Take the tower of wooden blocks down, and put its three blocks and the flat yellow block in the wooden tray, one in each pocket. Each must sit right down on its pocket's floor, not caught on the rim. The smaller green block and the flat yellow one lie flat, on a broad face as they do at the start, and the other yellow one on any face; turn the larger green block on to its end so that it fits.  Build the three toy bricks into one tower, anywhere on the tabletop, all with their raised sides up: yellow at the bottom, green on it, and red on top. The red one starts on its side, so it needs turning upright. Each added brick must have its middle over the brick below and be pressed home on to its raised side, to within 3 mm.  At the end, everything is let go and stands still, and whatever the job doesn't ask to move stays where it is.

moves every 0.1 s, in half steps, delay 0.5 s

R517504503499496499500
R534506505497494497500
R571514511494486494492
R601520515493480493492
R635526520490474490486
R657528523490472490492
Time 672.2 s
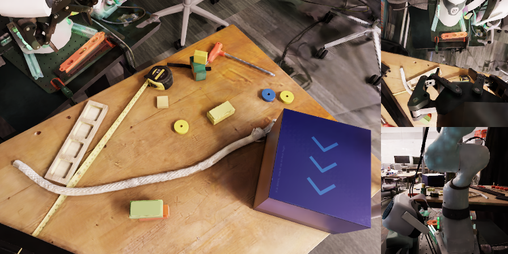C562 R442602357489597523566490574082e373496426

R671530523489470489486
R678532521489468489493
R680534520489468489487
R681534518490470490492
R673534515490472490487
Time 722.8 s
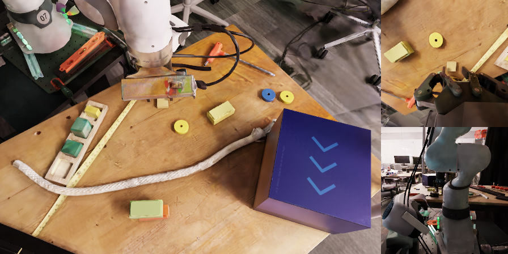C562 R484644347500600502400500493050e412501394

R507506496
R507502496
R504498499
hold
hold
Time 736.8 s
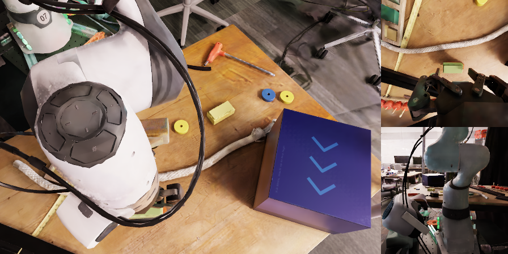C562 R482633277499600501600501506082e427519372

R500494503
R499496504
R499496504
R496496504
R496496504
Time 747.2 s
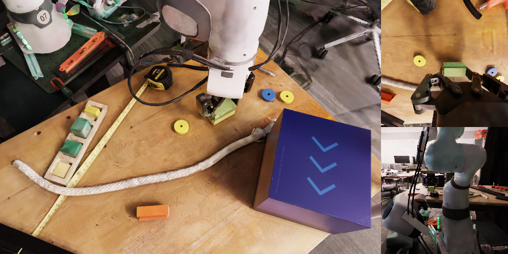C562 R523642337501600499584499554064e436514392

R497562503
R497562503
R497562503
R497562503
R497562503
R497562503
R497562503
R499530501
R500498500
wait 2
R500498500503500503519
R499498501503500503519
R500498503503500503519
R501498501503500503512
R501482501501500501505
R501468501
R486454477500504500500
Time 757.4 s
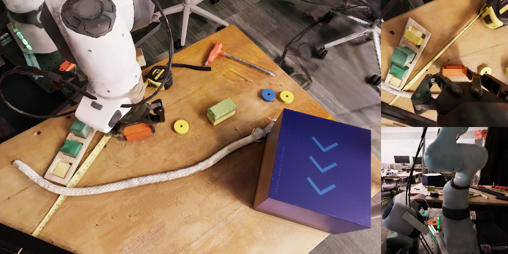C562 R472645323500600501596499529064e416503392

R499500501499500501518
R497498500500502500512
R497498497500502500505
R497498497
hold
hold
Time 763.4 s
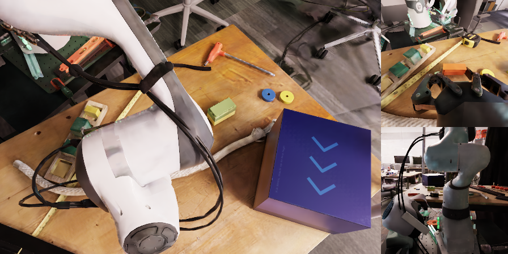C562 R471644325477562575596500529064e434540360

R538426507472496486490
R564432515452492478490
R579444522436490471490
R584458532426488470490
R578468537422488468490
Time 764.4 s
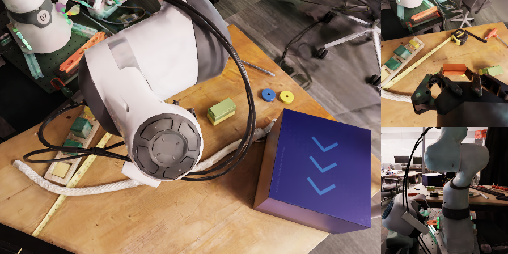C562 R490632326489589545593493537064e429518378

R579468528428488465490
R575470523436490468490
R572472518443490469490
R564478512453492474490
R561482507459494476490
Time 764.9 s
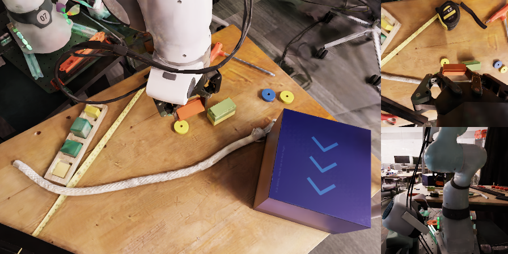C562 R506628331508600495588495546064e421504396

R557494502464494479490
R558506498469496483490
R552522492477496489490
R551530485482496493490
R548534480484496496490
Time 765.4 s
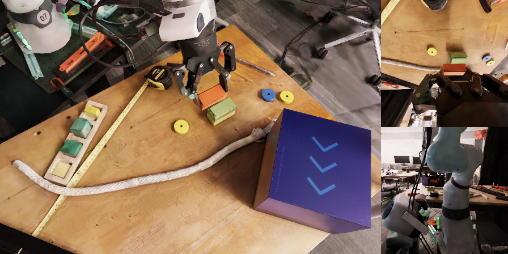C562 R516624335526588461585498553064e420502404

R542532477489496497490
R539528477490496499490e562536508
R537524480492496500490e552532504
R535518481493496499490
R534516483493496499490
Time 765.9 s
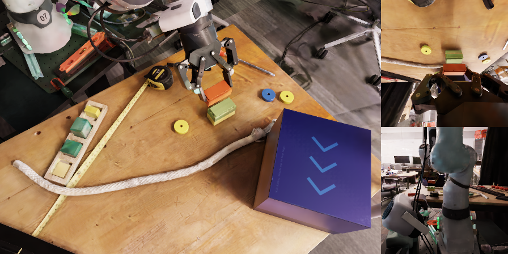C562 R519628338533581452584498554064e426504409

R532512484493496499490
R531508483493496499490
R531502483493494499490
R531500483494494500490
R530498484494494500490
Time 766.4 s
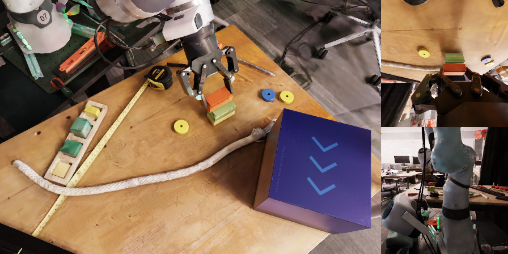C562 R520632338533580450584499554064e432507411

R531498486494494500490
R527500487494496500490
R520504491
R510504496
R504504499
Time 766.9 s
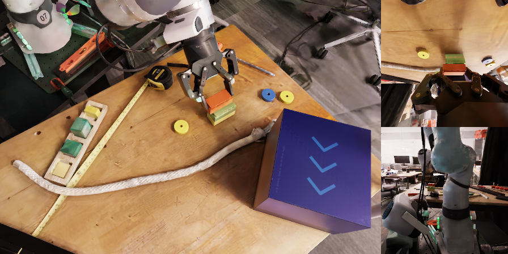C562 R521633337533580450584499554064e434508411

hold
hold
R497498503
R496496501
R497496503
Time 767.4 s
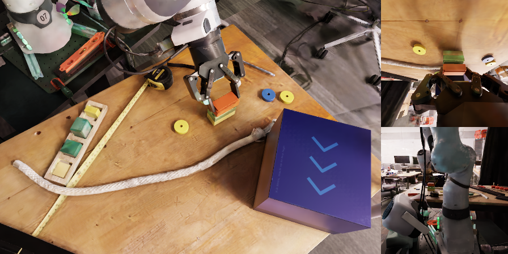C562 R524633335534579448583501555064e437510411

R497496503
R497496503
R497494503
R497494503
R497496503
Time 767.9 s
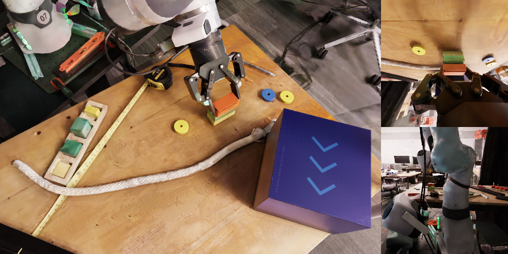C562 R524634335534579448583501555064e437511411

R496498501
R496500501
R496502501
R494502503
R496502501
R496502501
hold
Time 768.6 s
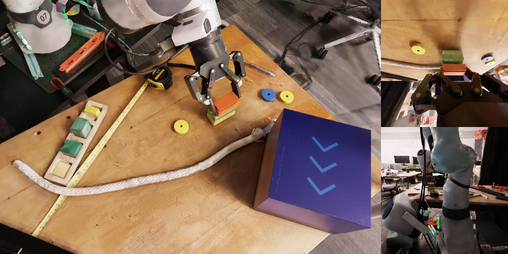C562 R525633335534578448583500555064e437510411

hold
hold
hold
R499500501
R497502503
R497502503
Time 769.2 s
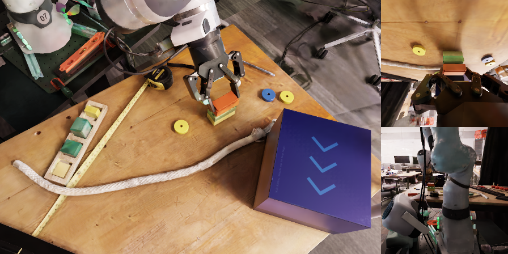C562 R524633336534579449583500555064e436510411

R497502503
hold
hold
hold
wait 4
R499498496
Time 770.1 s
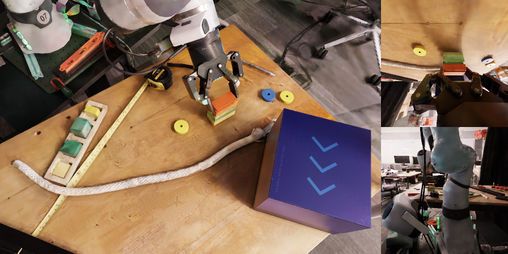C562 R523634336534579449583501556064e436510411

R499500496
hold
hold
hold
hold
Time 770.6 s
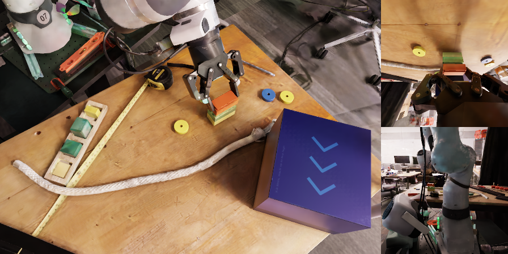C562 R524633336534579449583500555064e436510411

hold
R501506499
R501508499
R501510499
R501512499
R503514497
R504520499
R506526497
R508524497
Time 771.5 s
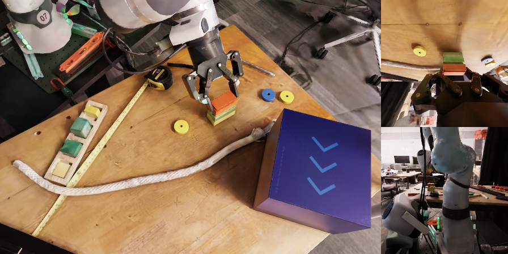C562 R523634336534579448584500555064e436510412

R508532497
R508540497
R507540499
R507548499506498503490
R504556501506498503490
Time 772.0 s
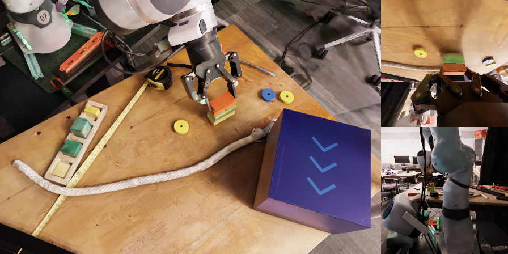C562 R523634336534578447584500554064e437511412

R503556503506498506490
R501564504506498506490
R499572504507498507490
R497572506507498507490
R497572506507498507490
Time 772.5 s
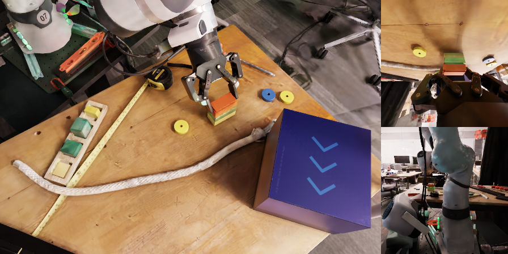C562 R524634335535577447584499554064e439512413

R494572506509498508490
R493572507509500508490
R492572509507500510490
R492572509509500508490
R490572510509500508490
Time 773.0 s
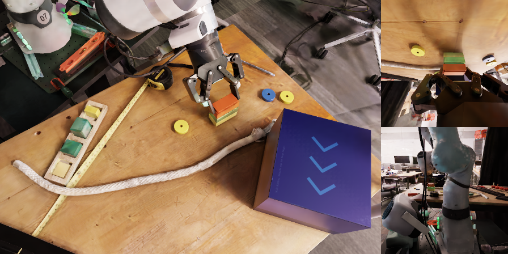C562 R525634335537576446584499555064e440512413

R490572510509500508490
R490572510507500510490
R490572510507500510490
R490572510507500510490
R493558507507500510490
R494544506507500510490
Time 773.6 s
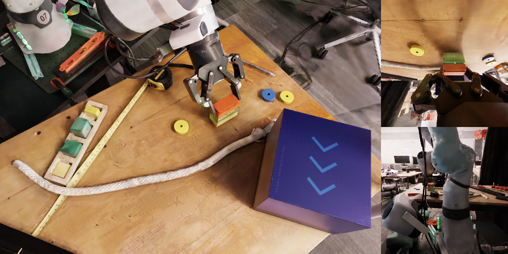C562 R525635335537576446583499555064e440513413

R496526504509500508490
R496512504509498508490
R496502504507498507490
R494494506506496506490
R494490506506496503490
R494488506
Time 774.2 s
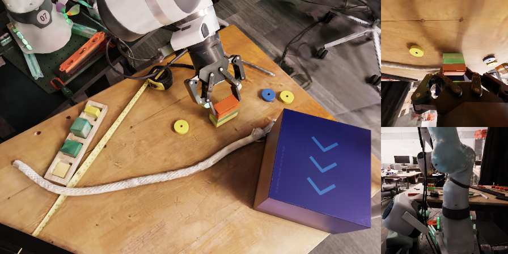C562 R525635334535577446584500554064e441513413

R497488506
R499490504
R500492503
R500494503
R500496503
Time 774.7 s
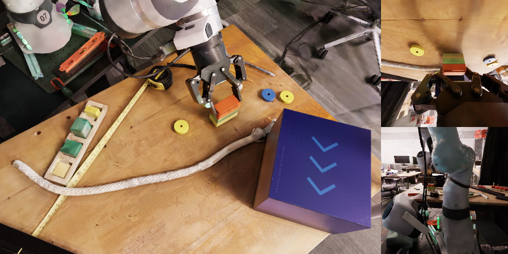C562 R525635334534578448584501555064e440513413

hold
hold
hold
hold
hold
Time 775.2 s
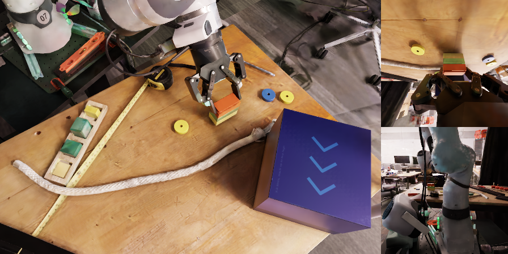C562 R525634335534579448584500555064e438511412

hold
hold
hold
hold
hold
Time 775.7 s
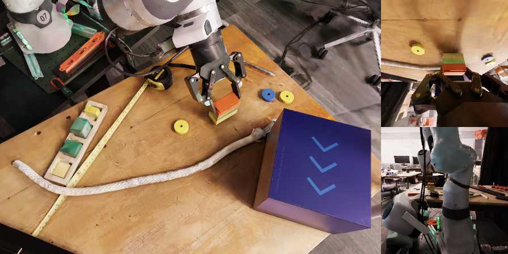C562 R525633335534579449583500555064e437511411

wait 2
R501506499
R500510500
R500512500
R500516500
R501516499
R503518500
R506516500
R507514499
R510510498
R510510498
R510510498
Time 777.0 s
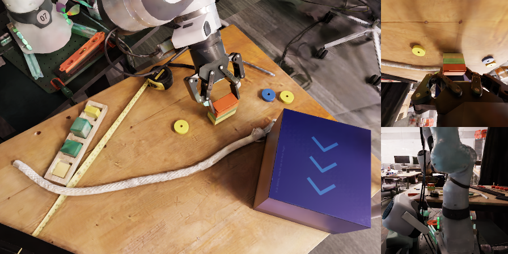C562 R524635335533580449583500555064e437511411

R510510498
R510510498
R510510498
R507510499
R503510500
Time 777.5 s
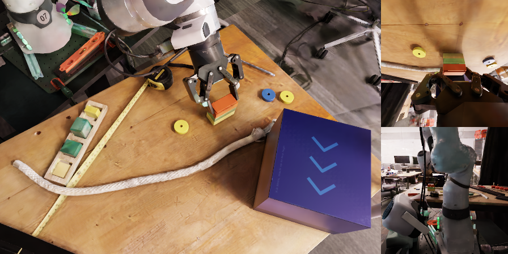C562 R524635335533579449584500555064e438511412

R500508500
R496508501
R494508503
R494508503
R494508503
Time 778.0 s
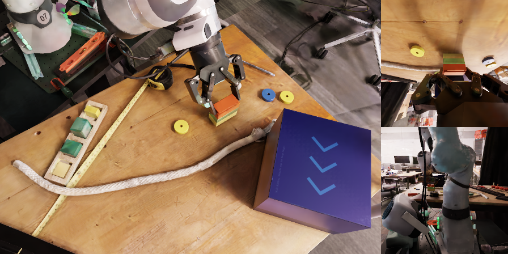C562 R525636335534579449583500556064e440513412

R497504500
R500500500
R500500500501502501519
R500498500501502501519
R500500500501500501519
R499496499500500503512
R496476499500500500505
R494458503
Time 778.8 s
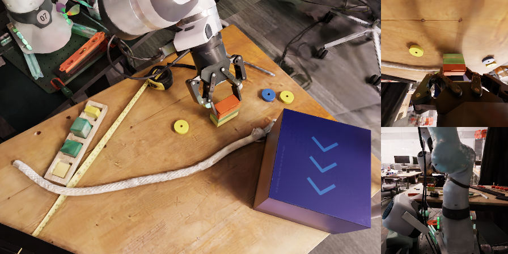C562 R526636335535579449583500556064e441513413

R486430511501500501500
R476408521504500504500
R466398529513500510500
R458406531517498511500
R449404532523496517500
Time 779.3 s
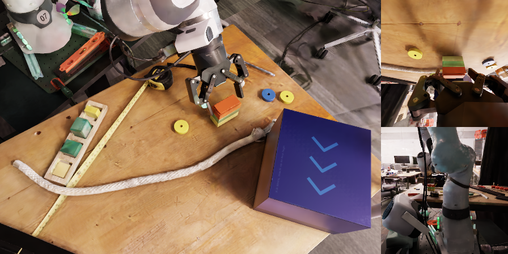C562 R526637335534579449583500555082e439513412

R449426529521494515500
R451432530523494517500
R454438530526492520500
R458448529523494520500
R465454527519492515500
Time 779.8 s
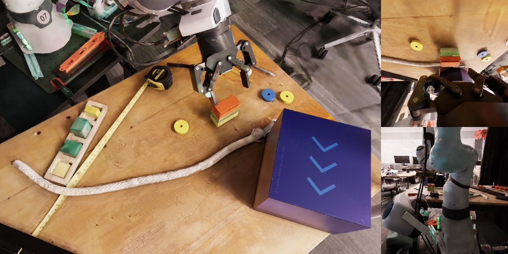C562 R527625336530583453585499553082e429506408

R472464520513492510500
R477474514507494507500
R480480511506494506500
R482482510504496504500
R483482511504496504500
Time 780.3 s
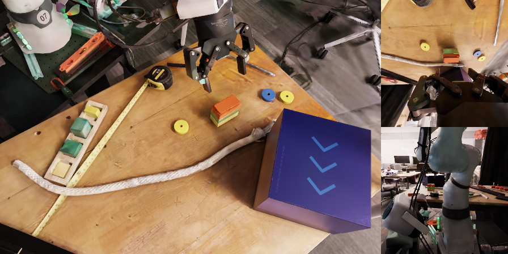C562 R522616339523591465585499553082e418500406

R485482510504496504500
R486482509503496503500
R489486506
R490492504
R493500504
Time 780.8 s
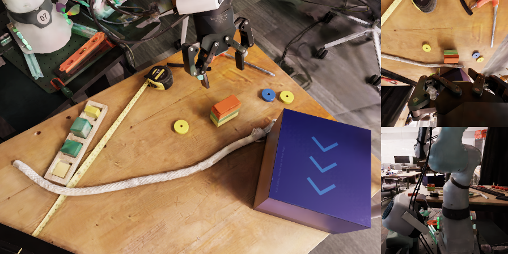C562 R521615340522592467584500554082e415499406

R496506504
R499506501
R501504501
hold
R504500499
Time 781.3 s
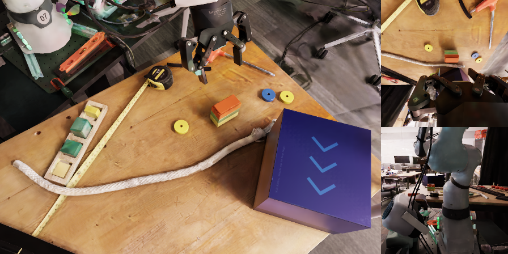C562 R520612341521592468583500555082e413499406

R504500499
R504500499
R504500499
R504500499
R504500499
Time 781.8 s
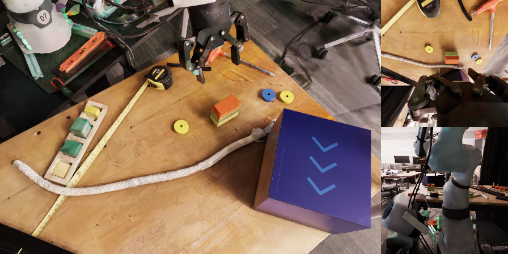C562 R519613341521592468583500555082e413498406

R504500499
R504500499
R504500499
R504500499
hold
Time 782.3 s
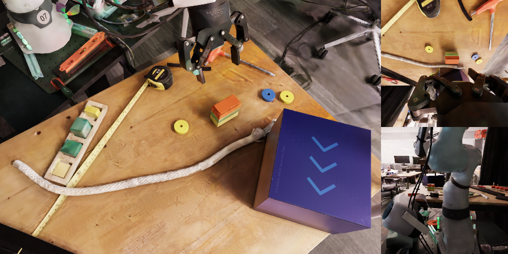C562 R519613341521592468583500555082e413498406

hold
hold
hold
hold
hold
